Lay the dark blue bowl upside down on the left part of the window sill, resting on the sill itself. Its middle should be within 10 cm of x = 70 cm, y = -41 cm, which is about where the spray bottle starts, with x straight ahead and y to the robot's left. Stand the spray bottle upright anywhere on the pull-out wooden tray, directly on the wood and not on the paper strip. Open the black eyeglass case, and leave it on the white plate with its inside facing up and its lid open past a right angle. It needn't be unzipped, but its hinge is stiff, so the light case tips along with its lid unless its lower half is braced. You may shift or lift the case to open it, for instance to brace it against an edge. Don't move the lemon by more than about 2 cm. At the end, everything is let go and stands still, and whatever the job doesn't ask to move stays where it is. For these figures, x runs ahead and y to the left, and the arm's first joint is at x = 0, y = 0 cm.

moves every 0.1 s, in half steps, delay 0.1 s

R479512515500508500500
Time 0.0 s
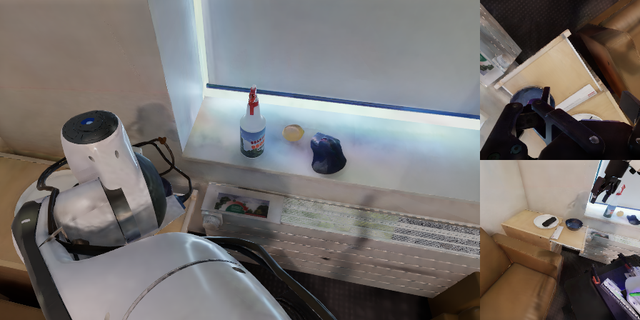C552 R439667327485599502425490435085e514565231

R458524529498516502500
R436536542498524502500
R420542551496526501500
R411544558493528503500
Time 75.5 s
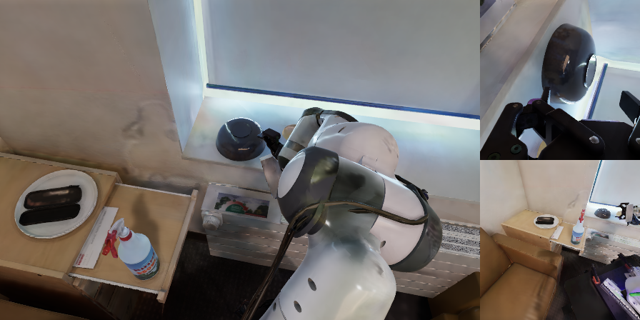C552 R517714429449547572473412539085e538599305

hold
hold
hold
hold
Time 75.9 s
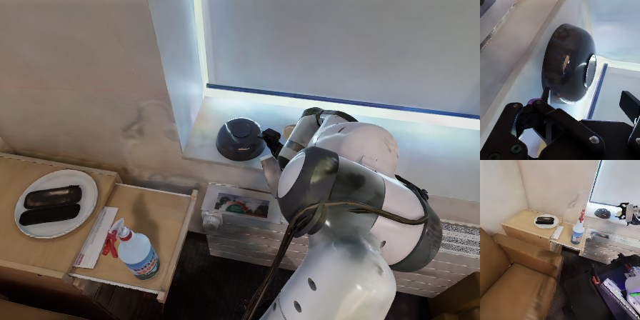C552 R517714429449547572473412539085e538599305

done
